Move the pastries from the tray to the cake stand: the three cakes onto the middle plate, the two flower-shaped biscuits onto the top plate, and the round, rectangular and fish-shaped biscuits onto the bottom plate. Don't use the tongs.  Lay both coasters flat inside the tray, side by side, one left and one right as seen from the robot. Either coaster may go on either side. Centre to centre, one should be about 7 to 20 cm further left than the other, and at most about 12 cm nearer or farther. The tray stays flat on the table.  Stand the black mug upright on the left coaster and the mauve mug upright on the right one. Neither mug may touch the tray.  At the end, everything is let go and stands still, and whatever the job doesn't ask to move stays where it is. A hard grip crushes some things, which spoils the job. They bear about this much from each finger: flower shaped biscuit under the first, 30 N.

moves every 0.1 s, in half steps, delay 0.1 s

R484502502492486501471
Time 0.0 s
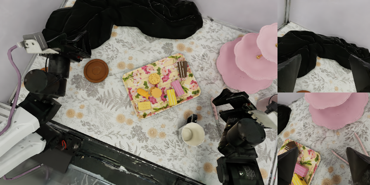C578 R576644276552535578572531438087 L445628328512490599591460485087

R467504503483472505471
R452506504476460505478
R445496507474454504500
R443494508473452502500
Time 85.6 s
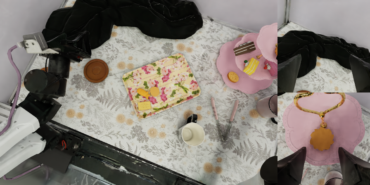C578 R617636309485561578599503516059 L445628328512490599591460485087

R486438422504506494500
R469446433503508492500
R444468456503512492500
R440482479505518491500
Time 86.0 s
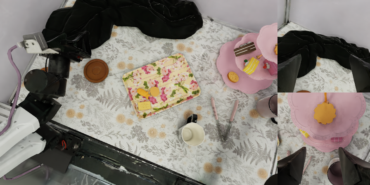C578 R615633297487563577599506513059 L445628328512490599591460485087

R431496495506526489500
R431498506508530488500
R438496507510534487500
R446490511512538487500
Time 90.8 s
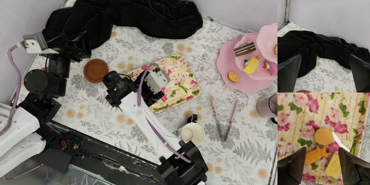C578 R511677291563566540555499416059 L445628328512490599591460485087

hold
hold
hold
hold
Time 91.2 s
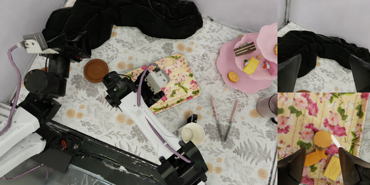C578 R512676291565565541555498416059 L445628328512490599591460485087

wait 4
R507522506499500503511
R513540512499500503511
R516544513499500503508
R518548512
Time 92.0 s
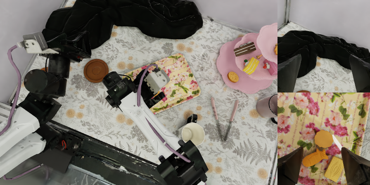C578 R512678291564565541555498417069 L445628328512490599591460485087

R519542514
R518542512
R515538511
R510530509
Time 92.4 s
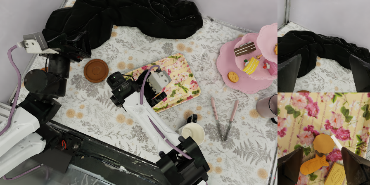C578 R513683293564565542555499417069 L445628328512490599591460485087

R510530504
R512532502
R513534501
R514534503
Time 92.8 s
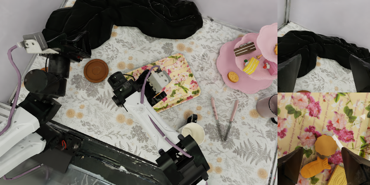C578 R514685294563565543556500417069 L445628328512490599591460485087

R514532503
R513526501
R513522499
R510518498
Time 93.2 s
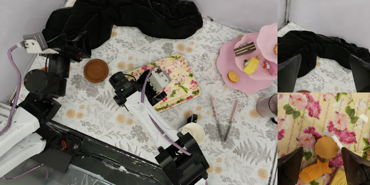C578 R514687294563565543556500417069 L445628328512490599591460485087

R511518496
R511516496
R511516496
R510512498
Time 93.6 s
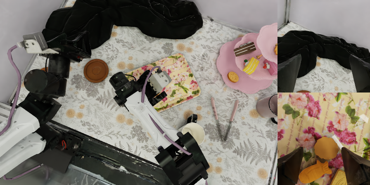C578 R515688294563565542556500417069 L445628328512490599591460485087

R506510500
R502506499
R497504497
R497502497
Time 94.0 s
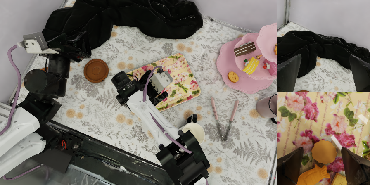C578 R516689294564565541555499417069 L445628328512490599591460485087

R497502497
hold
hold
hold
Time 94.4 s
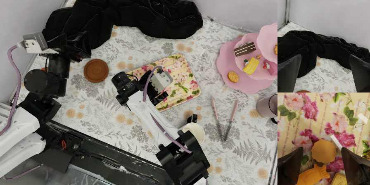C578 R516689294564566541555498417069 L445628328512490599591460485087

hold
R498498501500500500494
R498498501500500500494
R498498501500500500488
R498498501500500500488
R498498501502500499488
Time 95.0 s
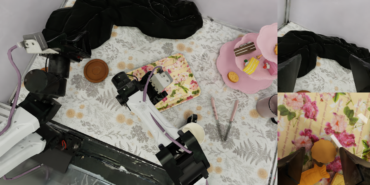C578 R516690294563566541555498417059 L445628328512490599591460485087

R500498500502500499488
R500498500502500499488
R501498502500500500488
R501498502500500500488
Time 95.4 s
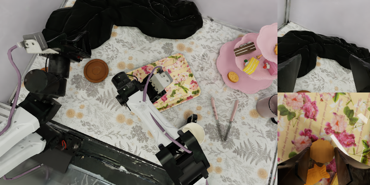C578 R516690294563566541555498417043 L445628328512490599591460485087

R501498502500500500488
R500498500500500500494
R500498500500500500494
R500498500500500500494
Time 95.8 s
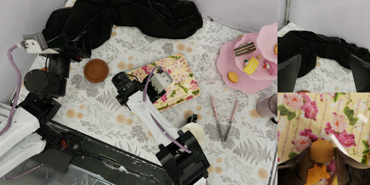C578 R516690294563566541555498417043 L445628328512490599591460485087

R500498500500500500504
R500452500
R500408500
R500410500
R500426500
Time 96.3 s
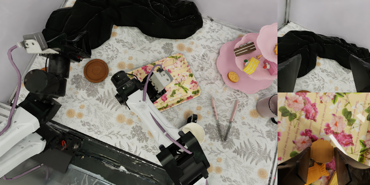C578 R516686294564566540555497417043 L445628328512490599591460485087

R506454493
R504464494
R500464500
R498464501506500504500
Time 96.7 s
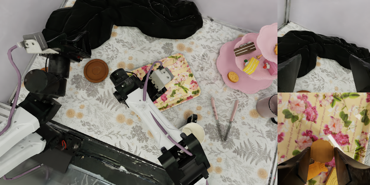C578 R516683294565566539555495417043 L445628328512490599591460485087

R499466503508500503500
R498470505508500503500
R497482503
hold
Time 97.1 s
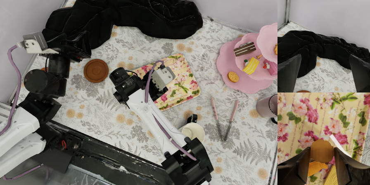C578 R516678294563566541555498417043 L445628328512490599591460485087

R501506502
R501506502
R501506502
R501506502
R501506502
R501506502
R501506502
R503506501
R503508501
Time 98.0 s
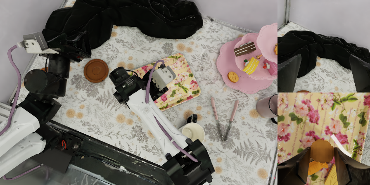C578 R516677294563566541555499417043 L445628328512490599591460485087

R502508499
R523490504
R546472507500500496500
R565456513
R582440512502498495500
R584422516506496498500
R579414516507494497500
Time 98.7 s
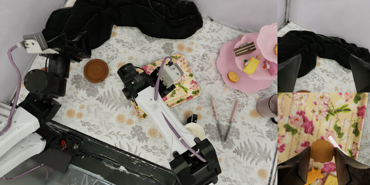C578 R524675295565565539554496416043 L445628328512490599591460485087

R573416516507492497500
R573426516505492496500
R574432513502492495500
R576432513502492495500
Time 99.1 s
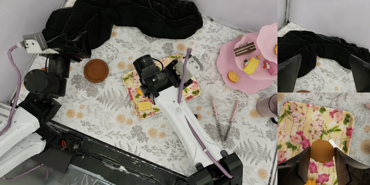C578 R536664298565564541555498416043 L445628328512490599591460485087

R576430513504492494500
R575428511505492496500
R574426513505492496500
R572428514505492496500
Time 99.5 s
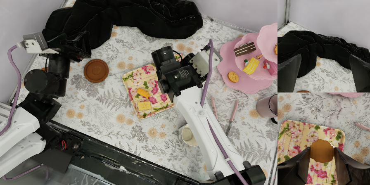C578 R547656300567562542555497417043 L445628328512490599591460485087

R571430515506492498500
R567426516506492498500
R566420519509490501500
R563414522512490502500
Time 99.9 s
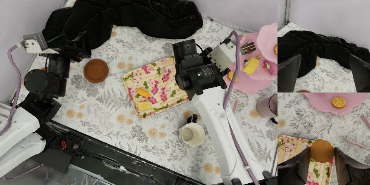C578 R560649301569560540555493417043 L445628328512490599591460485087

R562412525512488504500
R562410525512488504500
R560410526512488502500
R561412523512488502500
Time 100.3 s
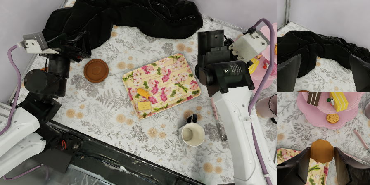C578 R571640303570558541555493417043 L445628328512490599591460485087

R561414523512488502500
R561420523510486503500
R560432526509486501500
R561446527504486500500
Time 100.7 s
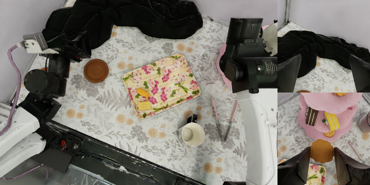C578 R583628305570556544555497417043 L445628328512490599591460485087

R557474535503486501500
R557494546501486502500
R556518553499488503500
R550524560501488504500
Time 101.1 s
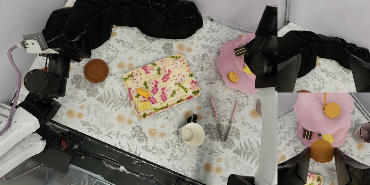C578 R593623307571555545555496417043 L445628328512490599591460485087

R536518557505488502500
R527514552508488503500
R520506546510488503500
R519500546512488502500
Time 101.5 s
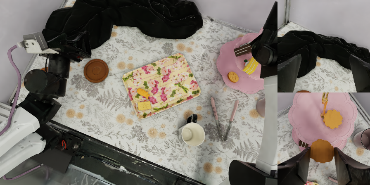C578 R600629311570557543556493417043 L445628328512490599591460485087

R519502542512490502500
R514504540512490502500
R510504537512490502500
R507504534512490502500
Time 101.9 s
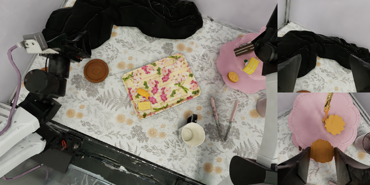C578 R603631314570557544557494418043 L445628328512490599591460485087

R507510534512490502500
R507516529510492503500
R506516526508492503500
R503508525507492501500
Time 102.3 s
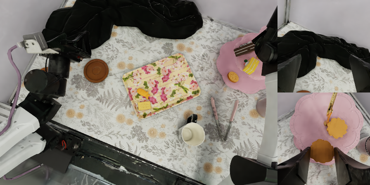C578 R604632315570556545557495418043 L445628328512490599591460485087

R501504523507492501500
R501504523507492501500
R500506522505492502500
R500506522505492502500
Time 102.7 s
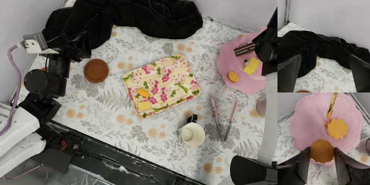C578 R604632316570555546557496418043 L445628328512490599591460485087

R499506520505492502500
R501506514503494503500
R501506508
R500500504
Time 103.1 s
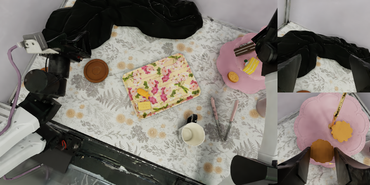C578 R604633318568555549560498420043 L445628328512490599591460485087

hold
hold
hold
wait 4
R499494498500502500517
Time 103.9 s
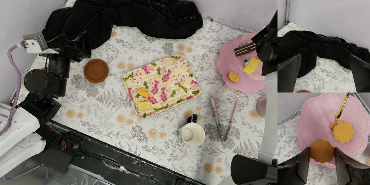C578 R604633318567556549560498420043 L445628328512490599591460485087

R499492498500502500517
R481480484500502500515
R460472469
R444466456499500498500
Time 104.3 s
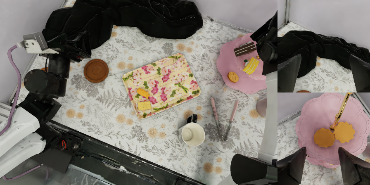C578 R604632318567556549560498420059 L445628328512490599591460485087

R430452444
R424446440504494499500
R428446443507490497500
R429474447506482498500
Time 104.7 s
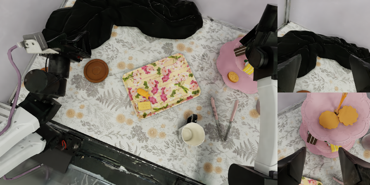C578 R594631314565557550564496423059 L445628328512490599591460485087

R430496459506474500500
R425512474508466499500
R421516484511460500500
R415514491513456499500
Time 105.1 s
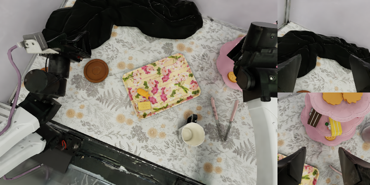C578 R584634306559559556572495430059 L445628328512490599591460485087

R412508494515454500500
R412506494515452500500
R412508494513452501500
R412510494513450501500
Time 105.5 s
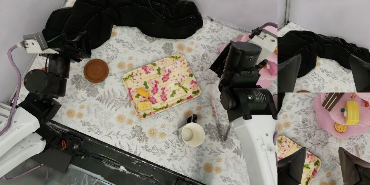C578 R572641303546559566584495446059 L445628328512490599591460485087

R411512493513450501500
R408514491513450501500
R408514491513450501500
R408512491514450503500
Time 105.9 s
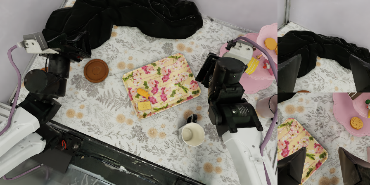C578 R560648301530560575594496466059 L445628328512490599591460485087

R408514491512450504500
R409516489512450504500
R407516488512450504500
R406516486512450504500
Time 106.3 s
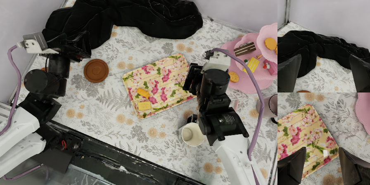C578 R548655299512560579599498487059 L445628328512490599591460485087

R406516486512450504500
R406514486512450504500
R406514486512450504500
R405516484512450504500
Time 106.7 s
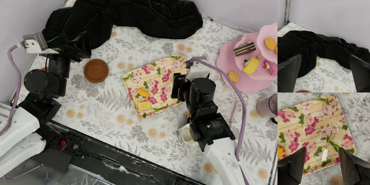C578 R536661296494560580600499508059 L445628328512490599591460485087

R405520484512450504500
R405526482510450504500
R406532481508448503500
R411538482506452504500
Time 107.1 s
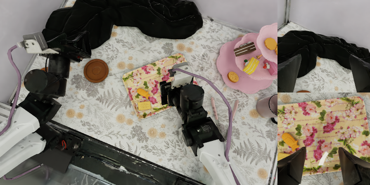C578 R524665294477558578596499529059 L445628328512490599591460485087

R419536481505456502500
R430530481506462504500
R449516486506472504500
R457512489506476504500
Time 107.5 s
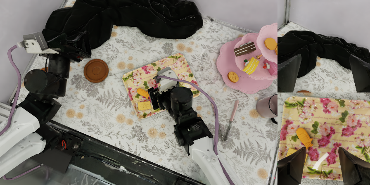C578 R514671292463558573589500546059 L445628328512490599591460485087

R461512490505478502500
R462516487503478503500
R464516484503480501500
R468516485501480504500
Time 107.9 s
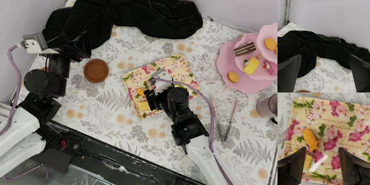C578 R510672292457556571585499552059 L445628328512490599591460485087

R468514485501482504500
R468514485501482504500
R470516484501484502500
R474512484501486502500
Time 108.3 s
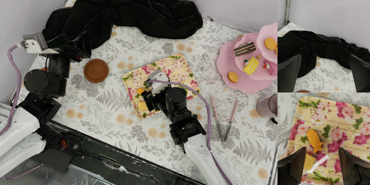C578 R507674291453556568582500557059 L445628328512490599591460485087

R481510486501488502500
R486506486501490502500
R487504488501492502500
R487506488501492502500
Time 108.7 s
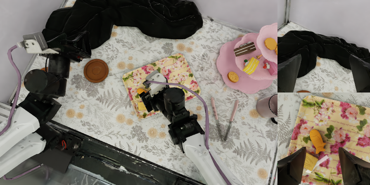C578 R506674291452556567581499559059 L445628328512490599591460485087

R488506487501492502500
R489504489501494502500
R493502492
R495498498
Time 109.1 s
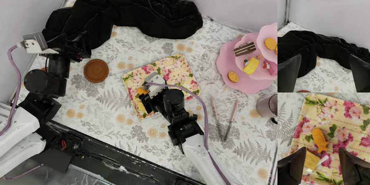C578 R505675289450556566580500561059 L445628328512490599591460485087

R498496501
hold
hold
hold
